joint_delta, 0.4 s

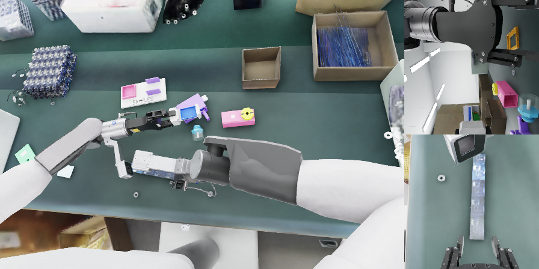R joints 62 48 -99 -120 53 41 4, 268 13 57, 8 54 -84, 99 -14 0, 44. L joints -32 39 63 -69 67 -44 39, 420 13 130, 20 -98 1, 2 0 -100, 40. Camera 152 -204 737, 33 19 -92, 6 -98 -18

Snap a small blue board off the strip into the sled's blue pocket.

R492485496517496496495499 L500500500500500500500488
